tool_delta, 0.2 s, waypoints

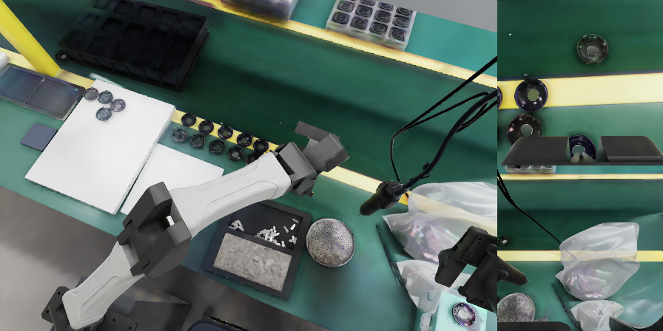R 349 535 61, 27 67 69, 93 0 -37, 73. L 112 739 277, 18 88 45, 91 2 -42, 3. Camera 762, 0 91 41, 100 0 0

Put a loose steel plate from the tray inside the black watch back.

R500500500500500500501 L500501500500500499497
